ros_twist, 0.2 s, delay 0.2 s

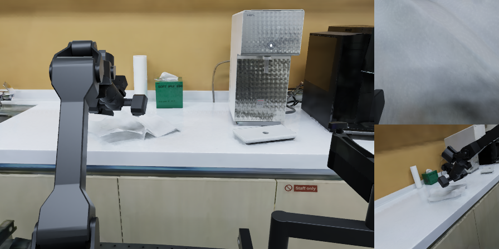R 608 63 66, 74 -12 -66, -15 -99 2, 86. Camera -340 -186 344, 95 4 -31, 5 -100 0

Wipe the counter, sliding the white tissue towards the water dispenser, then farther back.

twist: {linear: {x: -0.005, y: 0.002, z: -0.004}, angular: {x: 0.00, y: 0.00, z: 0.00}}
gripper: {position: 0.086}
